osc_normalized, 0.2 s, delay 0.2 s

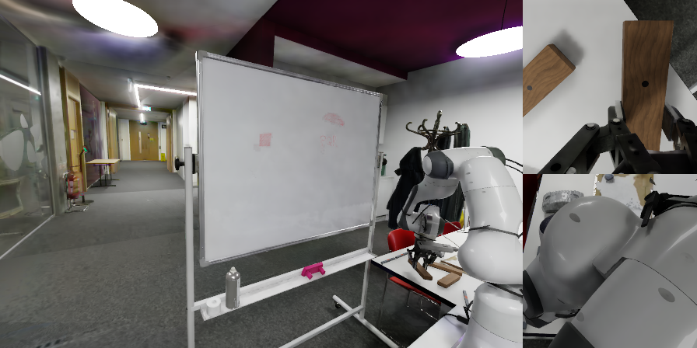R 396 351 59, -1 1 -100, -74 67 1, 39. Camera -859 -121 665, 49 86 -13, 87 -49 4

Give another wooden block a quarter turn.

[0.070, 0.024, -0.029, -0.005, 0.000, -0.374, 1.00]
